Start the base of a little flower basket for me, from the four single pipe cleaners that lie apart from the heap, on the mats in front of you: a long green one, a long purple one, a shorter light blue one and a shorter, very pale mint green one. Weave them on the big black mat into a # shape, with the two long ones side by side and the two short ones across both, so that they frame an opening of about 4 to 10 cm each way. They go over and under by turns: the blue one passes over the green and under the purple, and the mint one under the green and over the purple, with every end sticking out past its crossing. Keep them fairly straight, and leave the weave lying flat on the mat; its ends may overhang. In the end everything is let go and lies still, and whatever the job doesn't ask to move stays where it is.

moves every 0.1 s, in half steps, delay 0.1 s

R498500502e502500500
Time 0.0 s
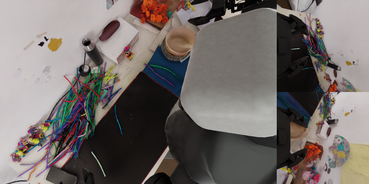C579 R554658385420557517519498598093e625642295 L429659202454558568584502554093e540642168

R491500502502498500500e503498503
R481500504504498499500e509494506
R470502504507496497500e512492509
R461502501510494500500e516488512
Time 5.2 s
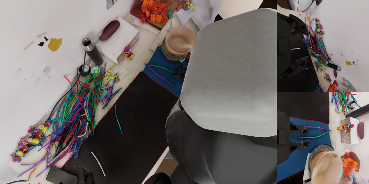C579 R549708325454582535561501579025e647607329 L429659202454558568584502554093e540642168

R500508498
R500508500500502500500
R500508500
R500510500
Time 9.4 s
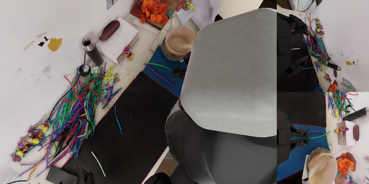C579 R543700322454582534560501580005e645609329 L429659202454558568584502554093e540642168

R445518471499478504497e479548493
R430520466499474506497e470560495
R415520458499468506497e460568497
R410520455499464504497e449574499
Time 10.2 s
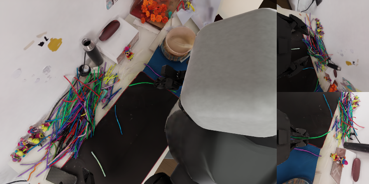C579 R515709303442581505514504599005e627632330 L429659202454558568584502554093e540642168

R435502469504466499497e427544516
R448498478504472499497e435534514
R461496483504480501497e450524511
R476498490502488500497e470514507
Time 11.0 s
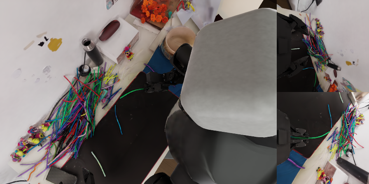C579 R503709297443582494491501600005e613641333 L429659202454558568584502554093e540642168

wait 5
L499506506e500500500
L498522520498502500500e501498496
L499544541495502497500e504494493
L504566562493504494500e505492489
L516582584494508492500e507488487
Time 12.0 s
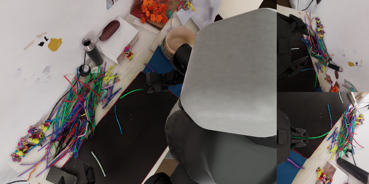C579 R503709297443582494491501600005e613641333 L428665207455560566584503555093e541641168

L532596595492508492500e509486486
L551604602492508492500e514484485
L574606609492510490500e516482485
L593604607492510490500e516482485
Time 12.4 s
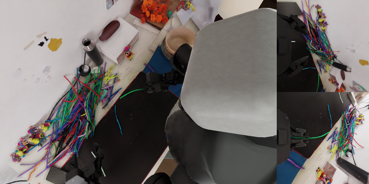C579 R503709297443582494491501600005e613641333 L434684225459565563586504552093e543638165

L606594602494510490500e518482486
L615582592494510488500e517482487
L614568575494508490500e515482487
L603552560495506493500e515482489
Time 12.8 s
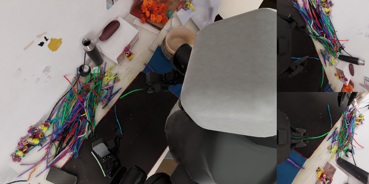C579 R503709297443582494491501600005e613641333 L453702244465571561588502548093e546635162

L584536546499506494500e510486490
L551520528499504496500e505492495
L523510509e502496498
L506502501
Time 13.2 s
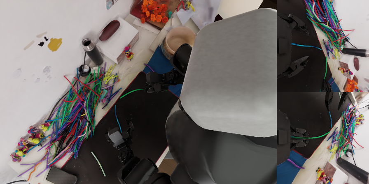C579 R503709297443582494491501600005e613641333 L467708252469573561589499545093e548633161

hold
hold
hold
R500504500 L500502500500504500460
R500506500 L500504502500506500460
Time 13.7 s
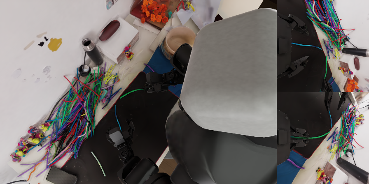C579 R504710297443582494491501600005e613641333 L467708252470573561590499544089e547633161

R500508500 L499506504500504500460
R500506502 L497506505502504500460e473498484
R500508502502498500497 L499506506502506500467e468498478
R500508502 L497508503500508500478
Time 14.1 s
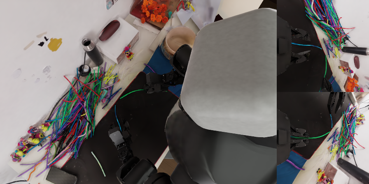C579 R503711297443582494490501600005e613641333 L467709252472573562591499542041e545633159

R502508502 L499506506500506500489
R502506502 L499504506
R501506504500498500497 L499504504
R499508504 L500506502
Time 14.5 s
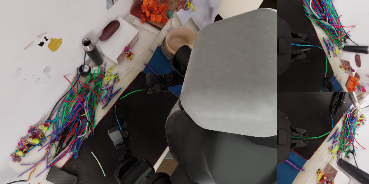C579 R504712296443582493489501599005e612641333 L467711253473573563592499540025e542633157

R499508506 L500508502
R502508502 L500508502e487500493
R500508502502498500497 L500506502e487500493
R502508502 L500506502
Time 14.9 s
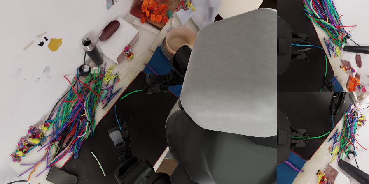C579 R503714297443582493488501599005e612641334 L467712253473573563592499539025e541633157

R499508504 L499506504
R501506504 L500506502
R501504504 L500506502
L500506502
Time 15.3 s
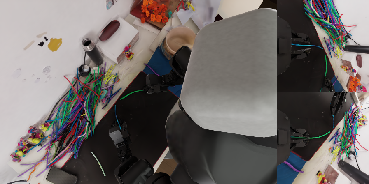C579 R503715297443582493488500599005e612641334 L467713253474573563592499539025e540633157

L500506502
L498506502
L498506502
L500506502
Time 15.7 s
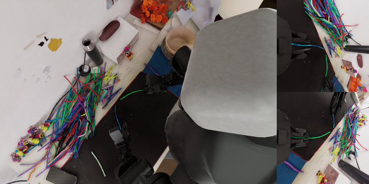C579 R503715297443582493488500599005e612640334 L467715253474573563592499539025e540633157

L500506502
L498508502
L498508502
L500510500
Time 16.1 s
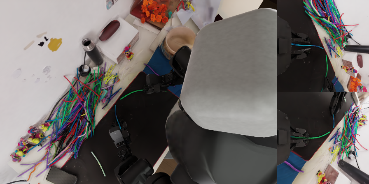C579 R503715297443582493488500599005e612640334 L467715253473572564592499539025e540634157

L500512498
L500500500500500500500
L500500500
hold
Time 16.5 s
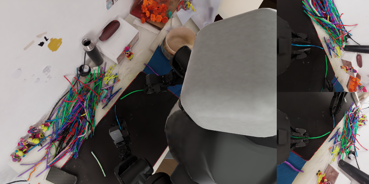C579 R503715297443582493488500599005e612640334 L466715254473572564592500539025e539634158

hold
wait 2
R498498500498498500497 L500504500
R498498500498498500527 L500502500500500500475
R497498503500500500527 L500502500500500500475
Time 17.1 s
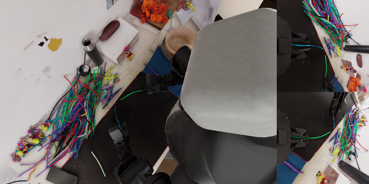C579 R504715296443582492487501599007e612640335 L466715254473572564592500539021e539634158

R499500504500500500521 L500504498500500500484
R500500502500498500508 L500502498500500500495
hold
hold
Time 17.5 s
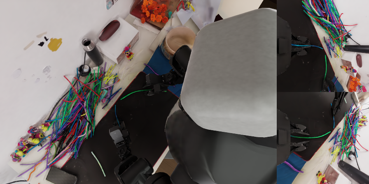C579 R503715297443582492487501599030e612640335 L466715254473572564592500539005e540634158

hold
hold
R500458498 L500460498
R500416498 L500418498
R489432502 L498428510
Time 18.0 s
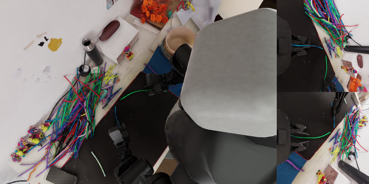C579 R505710297445583492486501599030e612640335 L467711253474573563592499540005e540633157

R489476502 L496470509
L501494504
L501494504
L501494504
L501494506
L501494504
L499496504
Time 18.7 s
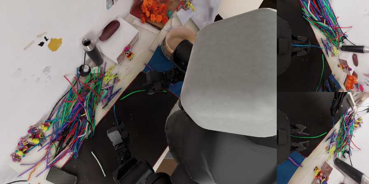C579 R503705297443582492486500599030e611640335 L466705254473572564592500539005e540632156

hold
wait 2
R500498502498504500500e503502495
R500498510494512499500e508506481
R503496523491524496500e515510469
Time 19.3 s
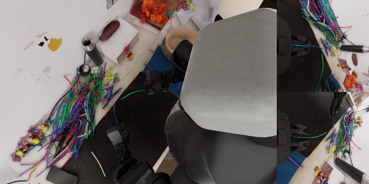C579 R503704297443582492489502599030e612641333 L466705254473572564592500539005e540632156

R510498537487534493500e521510453
R520502550485542493500e529510443
R536508559484548488500e535506434
R551512563483550486500e536502430
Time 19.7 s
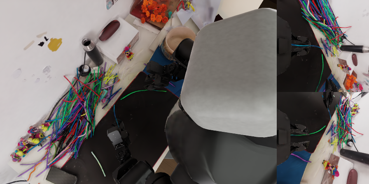C579 R507704306447585499519513597030e618642322 L466705254473572564592500539005e540632156

R565516566483548484500e536496430
R578520563486546482500e535492436
R578518555489540483500e531488444
R567514540493530486500e524488456
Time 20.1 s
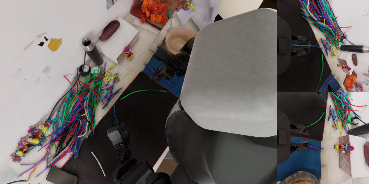C579 R519707317457590504547518587030e623642311 L466705254473572564592500539005e540632156

R544508524495518493500e516492473
R519504508497508497500e509496488
R504500501
hold
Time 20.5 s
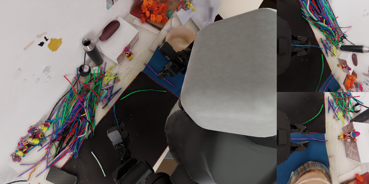C579 R526709321462592506557518580030e627640306 L466705254473572564592500539005e540632156

hold
hold
L507502516e497506503
L527506553502498498495e487518513
L552510596505500497495e474534525
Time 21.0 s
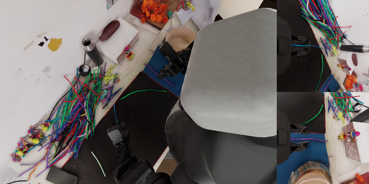C579 R526709321462592506557518580030e626641306 L467706256473572564592500540005e539633157

L579510620505504497495e464542533
L593506615500508498495e461540536
L592502593498510500495e466534531
L562498559500508502495e477520521
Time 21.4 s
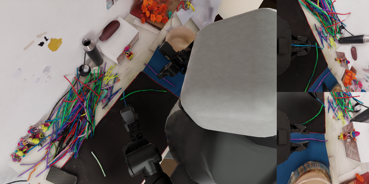C579 R526709321462592506557518580030e626641306 L481708277474572565592499538005e533640162

L530500523e490508508
L507502504
hold
hold
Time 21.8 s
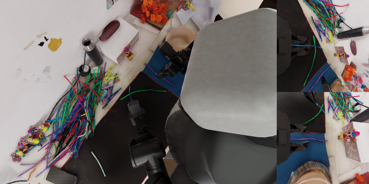C579 R526709321462592506557518580030e626641306 L487707282476572565593499536005e531642164

hold
R500502502500500500494 L500504498
R497506503502502500494 L500506500
R497506503 L500508500
R497506497 L498508502
R496508499498502500500 L498508502500498500495
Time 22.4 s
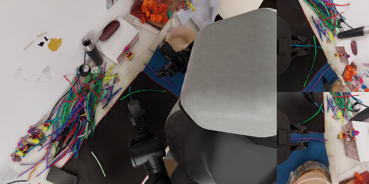C579 R526710322462592507558518580025e626641306 L487709282476572565593499536005e531642165

R494508501 L498506502
R494506501500504500500 L500506502
R496504499 L500504502
R498506498e505496507 L500504502
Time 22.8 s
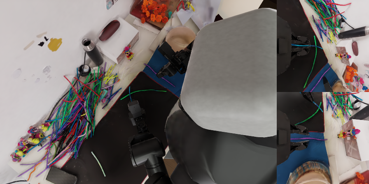C579 R525711323462592508560518578025e625641306 L487711282475572565593499536005e531642165

R498508498e506496510 L498504502500498500495
R503510497 L498506502
R501508496 L498506502
R502508498 L500506502
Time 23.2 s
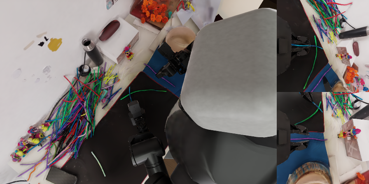C579 R525712323462592508560518578025e626641306 L487712282475572565593499537005e531643165

R502510498 L499508504500498500495
R502510498 L499508504
R501508496 L500502502
R501506496 L498500502
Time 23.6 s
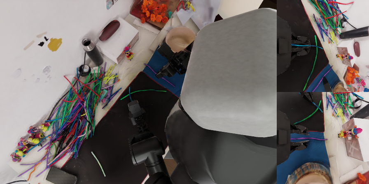C579 R525713323462592508560518578025e626641306 L486713282475572564593499537005e531643166

R501506496
R500508498
R502510498
R502508498
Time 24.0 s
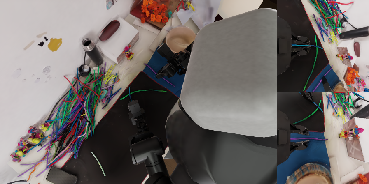C579 R524715323462592508560518578025e626641306 L486713282475572564593499537005e531643166

R503508497
R503508497
R503510497
R503510497
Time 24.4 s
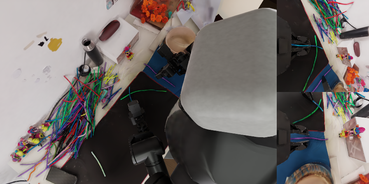C579 R525716323462592508560518578025e626641307 L486713282475572564593499537005e531643166

R503508497
R505510497
R500500500500500500500
R500500500
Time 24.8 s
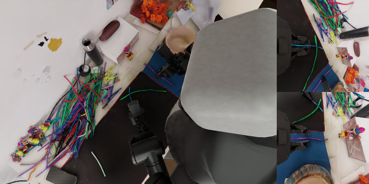C579 R524716323461592508560518578025e626641307 L486713282475572564593499537005e531643166

hold
hold
hold
hold
R500502500500500500486
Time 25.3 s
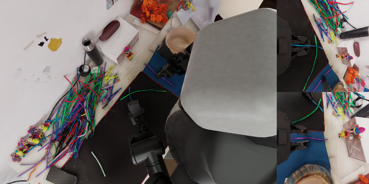C579 R524716323462592508560518578025e626641307 L486713282475572564593499537005e531643166

R500504500500500500486 L500500502502500500495
R500504498500500500479 L502500502502500500525
R500502498500500500486 L502502498500500500525
R501502496500500500494 L502500498500500500521
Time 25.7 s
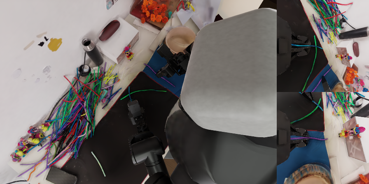C579 R524716323462592508560518578006e626641307 L486713283474571565593499538015e531643166

L502500498500500500509
hold
hold
hold
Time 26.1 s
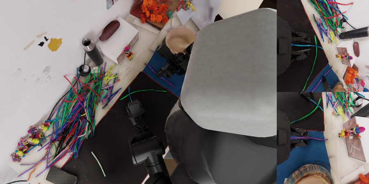C579 R524716323461592509560518578005e626641307 L486713282474572565593499538030e532643166

hold
R500474498 L500474500
R500448498 L500448500
R495432495 L493422486
R496430483 L487412468
R496430462 L477408448
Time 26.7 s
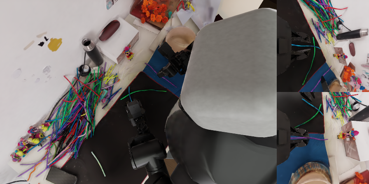C579 R525707320462592508560518578005e625641305 L486702280474572565593499538030e532641164

R498432452 L473408437
R497460467e507494497 L481446459
R496486489e508494512 L491482486
R502498502
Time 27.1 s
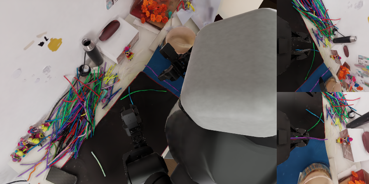C579 R524697313462592508560518578005e625641302 L482688271474571565592500538030e533636157

hold
hold
R499498504
R499500504
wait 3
L497506497e502500500
L484520490500498498500e505496497
L467540474501494496500e508490494
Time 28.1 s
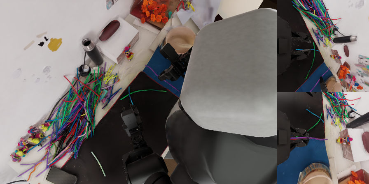C579 R524697313462592508560518578005e626641302 L482689271475571565593499537030e533635157

L453556454501492494500e513484489
L438568429499492494500e518480486
L426574403499490494500e520476484
L420572375499488496500e521470480
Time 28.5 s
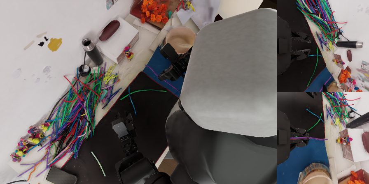C579 R524697313462592508560518578005e626641302 L472699262476571566591494540030e536632154

L418566346497488497500e521466478
L423554323496490499500e523464479
L431536308495490503500e523460479
L443518300493492505500e523460479
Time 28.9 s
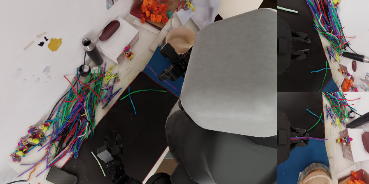C579 R524697313462592508560518578005e626641302 L455710227473571565589493545030e540624149

L458502306493494505500e520462482
L469490321493494505500e518464484
L482484346493494505500e515468487
L490482383493496505500e514476491
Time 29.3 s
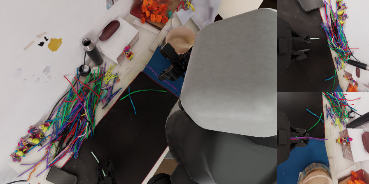C579 R524697313462592508560518578005e626641302 L450709197470572563588496547030e543618146

L498488428495498503500e509486496
L499494469e504494499
L502500492
hold
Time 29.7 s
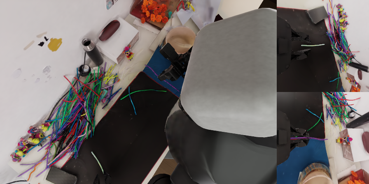C579 R524697313462592508560518578005e626641303 L449707184468573560588499548030e545615145

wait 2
R493498494498498502496e497502505
R472494479497492505496e484510515
R442490456493482511496e468520525
R418486434490472516496e450528538
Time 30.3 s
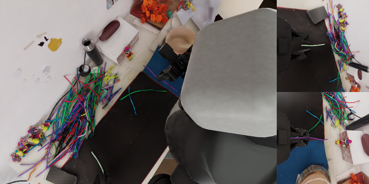C579 R520696311459591505556521580005e623643305 L449707184468573560588499548030e545615145

R408480418488466518496e436532549
R407476405490460518496e421530560
R412476398492452517496e411524568
R427482397497448514496e401516574
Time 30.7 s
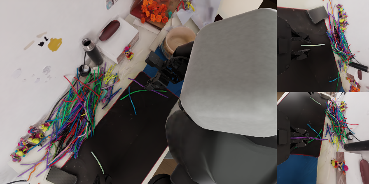C579 R500691291449584484527534590005e607648317 L449707184468573561588499548030e545615145

R446490404502448509496e398506577
R468502417505448503496e398494579
R484516437508448500496e402482578
R498530463515454497496e411470574
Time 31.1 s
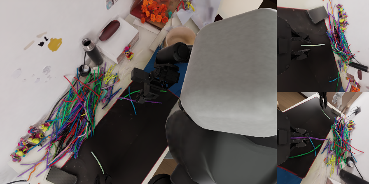C579 R492691274455583467492533594005e588648332 L449707184468573561588499548030e545615145

R509538486518460494496e421464568
R518542504519466490496e431460560
R519542525519472490496e441460552
R518538531516478491496e456462541
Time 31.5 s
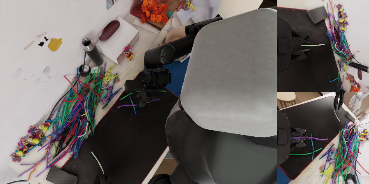C579 R495698273466588467473524593005e575642343 L449707184468573561588499548030e545615145

R514530530514486493496e469470530
R510518519509492496496e480482516
R507506506503496497496e492494506
R504502499
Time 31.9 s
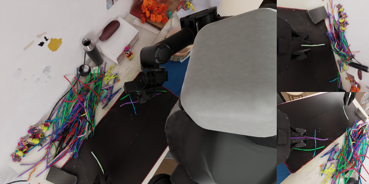C579 R497703279472592472466518592005e569637349 L449707184468573560588499548030e545615145

R503502497
R501500494
R501500494
R501500496
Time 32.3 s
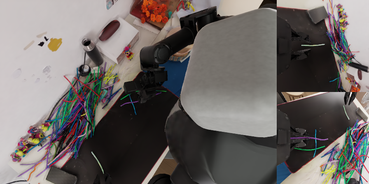C579 R497704278473592472465518592005e569637349 L449707184468573560588499548030e545615145

R502500498
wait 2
R503512497 L498512500500500500494
R504524493500502500496 L498522502500502500494
R507530489 L497526505500502500495
R506518491 L495516505
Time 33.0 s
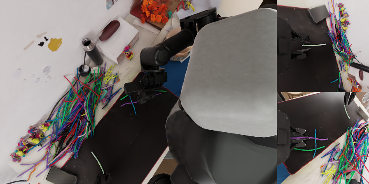C579 R497707278472592472466517592005e570638348 L449710184468573560588499547025e544616145

R506518493498504500496 L495516505
R502526492 L495520505
R510532492500504498496 L495526505500504500500
R507520497 L495516505
